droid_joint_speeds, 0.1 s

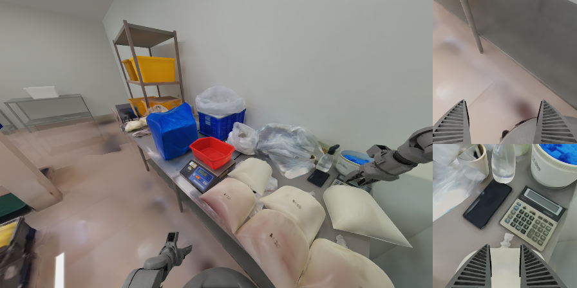R joints -24 -84 -11 -71 83 -79 -4, 492 -673 142, 37 -14 -92, -32 -95 1, 50. L joints 84 0 0 -113 0 48 0, 344 232 -226, 51 1 -86, 0 -100 -1, 119. Base. Camera 50 25 623, 86 1 -50, 1 -100 0

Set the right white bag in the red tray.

[0.77, 0.14, -0.93, 0.22, -0.32, -0.02, 0.26, 0.58, 0.00, 0.00, 0.00, 0.00, 0.00, 0.00, 0.00, 0.01, 0.000, 0.000, 0.00]
